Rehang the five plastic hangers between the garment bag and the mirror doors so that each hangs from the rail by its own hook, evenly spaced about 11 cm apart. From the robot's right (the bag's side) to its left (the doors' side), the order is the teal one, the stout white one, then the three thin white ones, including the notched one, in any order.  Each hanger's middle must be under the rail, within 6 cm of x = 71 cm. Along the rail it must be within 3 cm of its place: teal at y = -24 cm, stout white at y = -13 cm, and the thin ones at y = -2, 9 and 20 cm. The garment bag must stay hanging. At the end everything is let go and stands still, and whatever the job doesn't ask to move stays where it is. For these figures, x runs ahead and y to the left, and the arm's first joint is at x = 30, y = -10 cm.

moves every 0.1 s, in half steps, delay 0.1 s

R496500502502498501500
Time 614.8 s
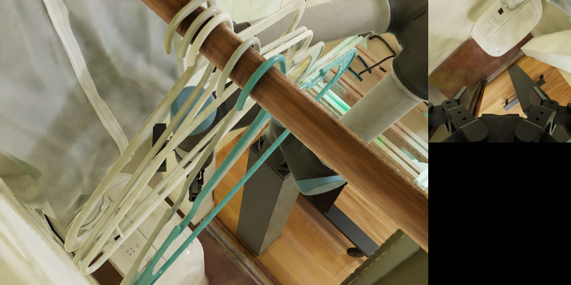C563 R488745354499600501498499600085

R489500507509492505500
R474498512519482508500
R458494519532470514500
R439488522544458522500
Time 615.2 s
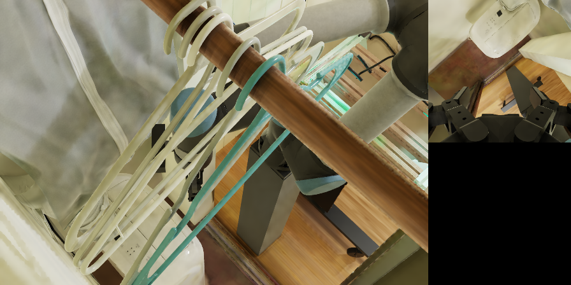C563 R486745355497600504495496600085

R419478521556448527500
R405466514567442533500
R394450502574438536500
R388436487577436539500
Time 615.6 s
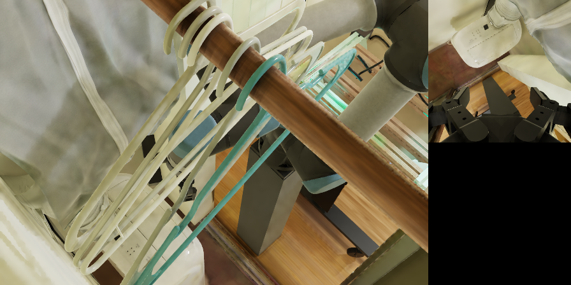C563 R478742358484596524478473594085

R391422468579436543500
R397410452579438543500
R411404438574444542500
R426404429569450540500
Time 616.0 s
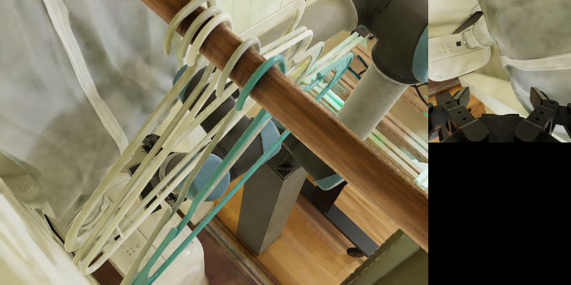C563 R463732355456577547462437568085

R444410427561458536500
R459422431549466531500
R473442445536476523500
R484462463524484515500
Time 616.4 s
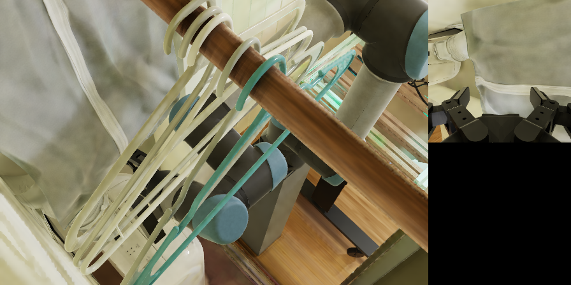C563 R456722347438557554463418544085

R492478478514492509500
R498490487507496504500
R498496493
hold
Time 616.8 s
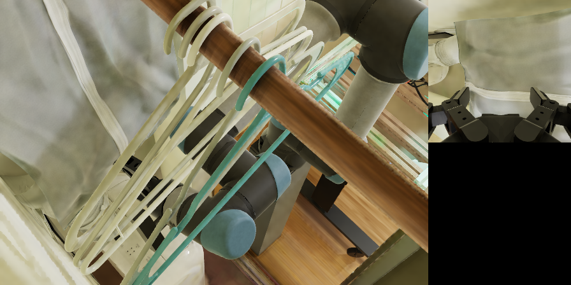C563 R455719344434552555465415538085

hold
R500498497503498500500
R498490496507496504500
R495476490514494509500
R490458484520492517500
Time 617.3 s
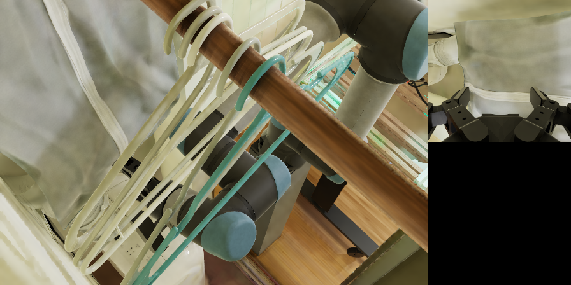C563 R455719344433550555465414537085

R488438474529490525500
R489418464537488531500
R493398452544488537500
R502380439549486544500
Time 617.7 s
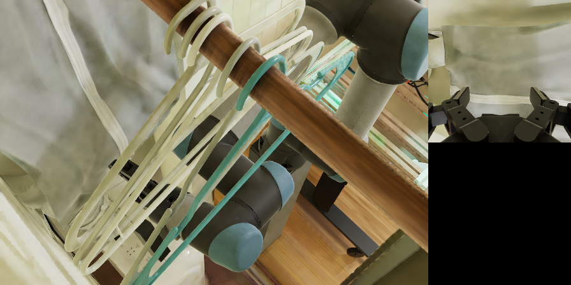C563 R453712341427538557472407525085

R515366426554488548500
R531352414557488553500
R552344402559490558500
R573340392560492562500
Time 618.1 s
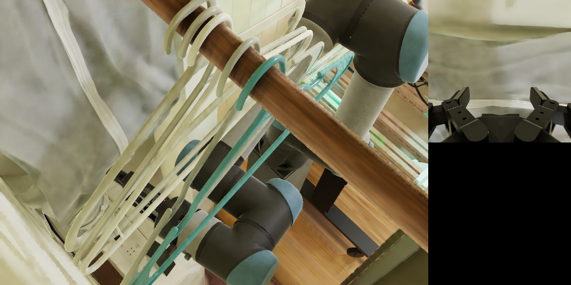C563 R454696333419510558490401503085

R597340386559494566500
R621344382558498568500
R642352379554500569500
R661362382551502570500
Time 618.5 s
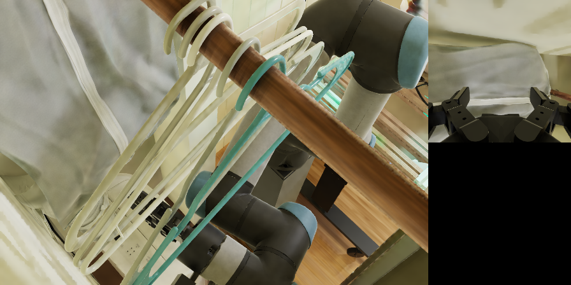C563 R464677319420473553517404478085

R674376385545504567500
R683392393541506566500
R685408402535508561500
R680424414530510557500
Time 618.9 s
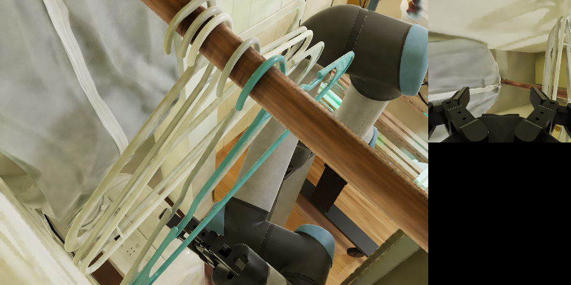C563 R484661305432442545542419459085

R667440427524510552500
R648456439519508545500
R623468454514508536500
R590480468509506526500
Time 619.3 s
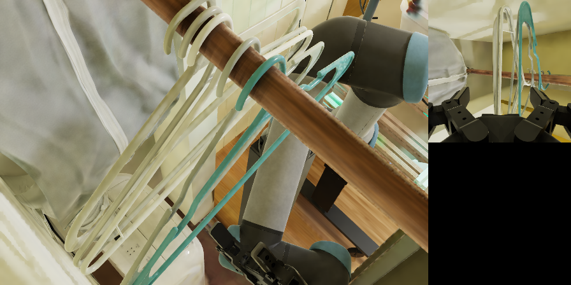C563 R504653295449424540557435449085

R558488481506504515500
R532494490504502508500
R517498496
R507500498
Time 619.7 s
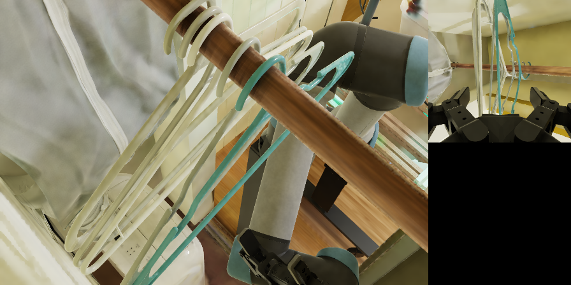C563 R513651292456418538561442446085

hold
hold
hold
hold
R495494506500502500460
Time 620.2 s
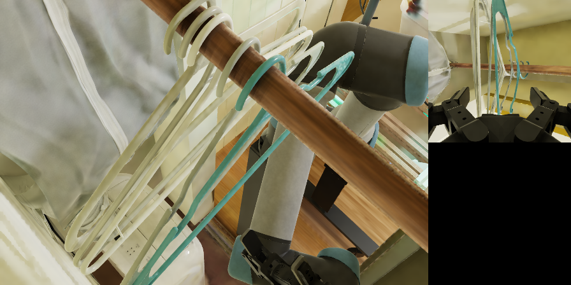C563 R514651292457418538561443445085

R491486511500502500460
R489478517500502500460
R485472521
R482468524500504500460
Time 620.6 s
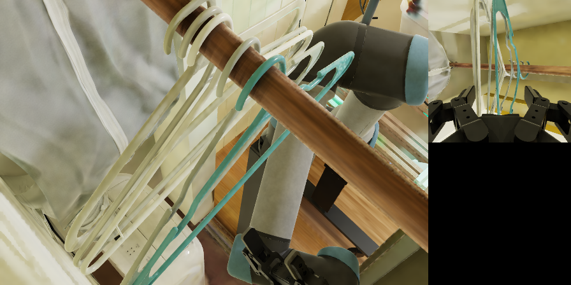C563 R513650292457418538561443445062

R481466526500504500463
R481466526500504500472
R482464527499504502472
R482464527499504502486
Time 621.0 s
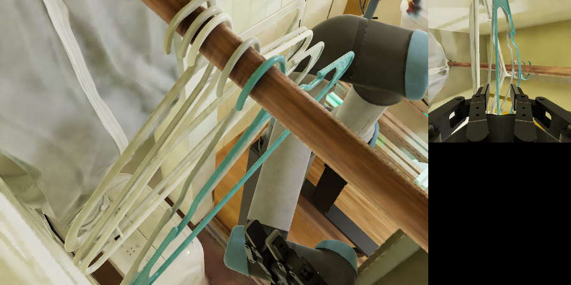C563 R511647295458418538560443444025

R482464527
R486470522
R489478517
R492484512
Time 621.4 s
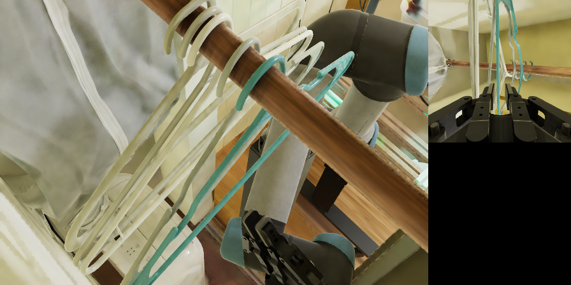C563 R510643297458418539560443443017

R495490509
R496492507
R496492507
R498494506
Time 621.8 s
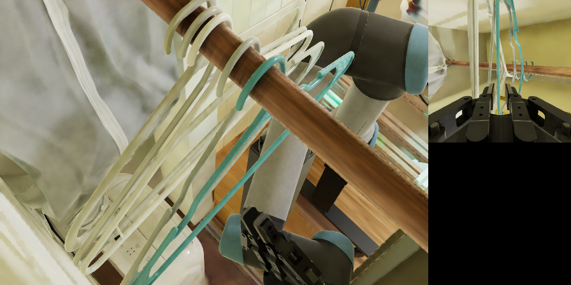C563 R509643298459418539560443443017

R498494506
R497498503
R499500502
hold
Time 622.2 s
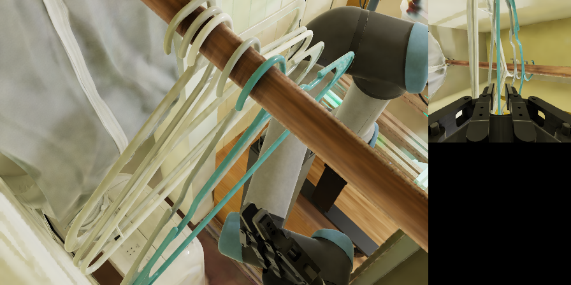C563 R509642299459418539560443443017

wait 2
R496492505
R492482509
R486474514
R483466517
R482464519
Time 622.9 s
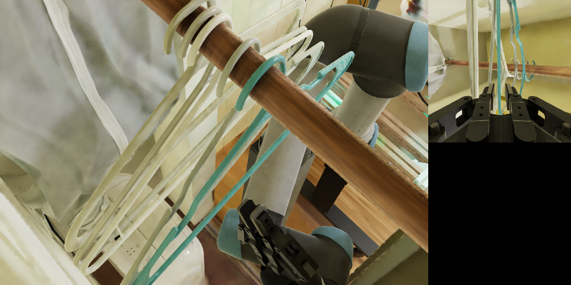C563 R508640300459418539560443443017

R482462521
R484466518
R487470515
R490474512
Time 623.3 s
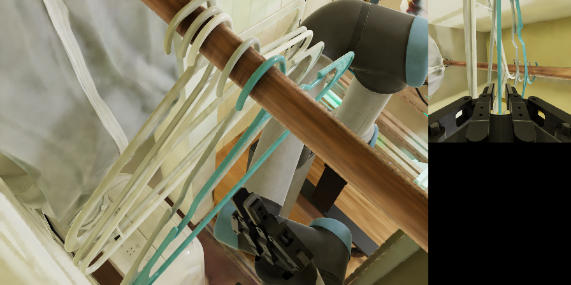C563 R506636302459418539560443443017

R492478509
R492478506
R492480506
R493484505
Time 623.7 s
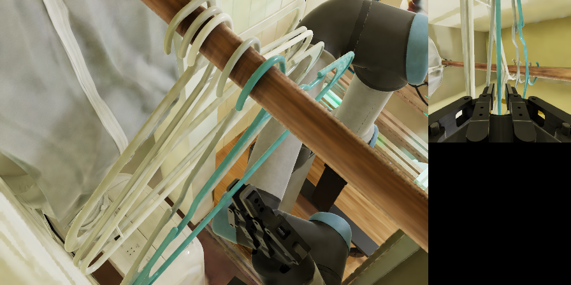C563 R505633303459418539560443443017

R496488505
R497492503
R499496502
R500498500500500500483
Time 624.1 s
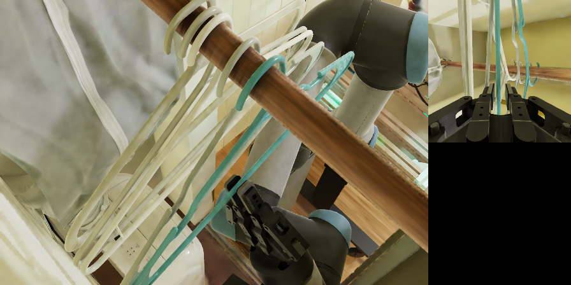C563 R504631304459418539560443443017

R500498500500500500483
R500498500500500500483
hold
R503496500500500500494
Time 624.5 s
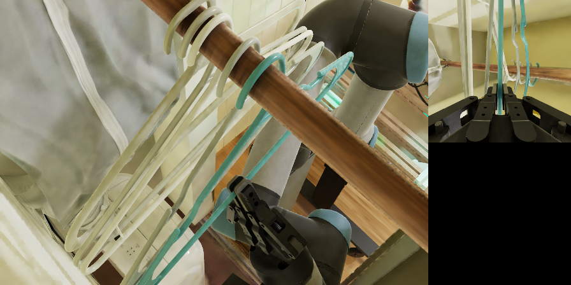C563 R504631304459418539560443443006

R504494498500500500493
R508492496500500500493
R512490495
R511492493
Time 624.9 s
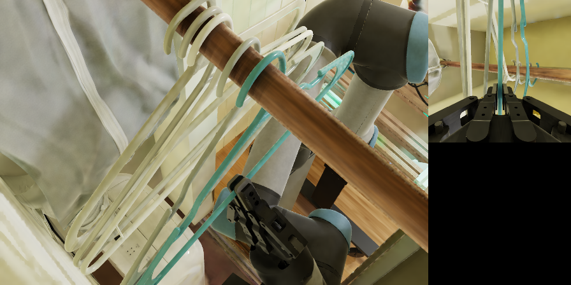C563 R504631304459418540560443443007

R510496495
R507498495
R504500495
R504502495
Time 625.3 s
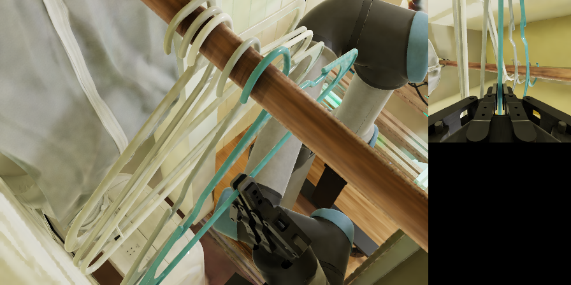C563 R505630304459418540560443444007

R504502495
R504502495
R504502495
R501502496
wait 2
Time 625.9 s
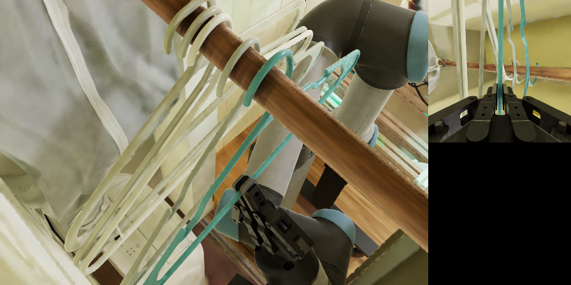C563 R506630303459418539560443443007

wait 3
R504490498500496500493
R509480492500492503493
R513470488502488504493
R516462487500486506493
R519458496494488510493
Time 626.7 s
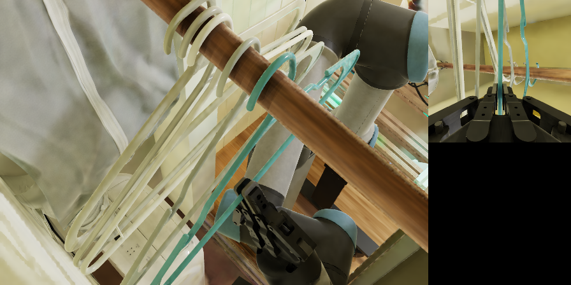C563 R506628302458417538561444445007

R520456504487492515493
R521462512476494522493
R520468517467498527493
R519476518461498530493
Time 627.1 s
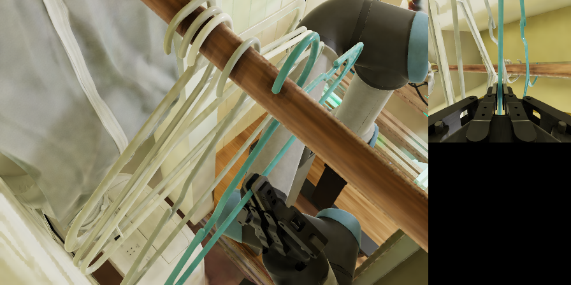C563 R508623301462417540567445450007

R517480520457500535493
R511488518467500527493
R508494512476500519493
R504498508487500510493
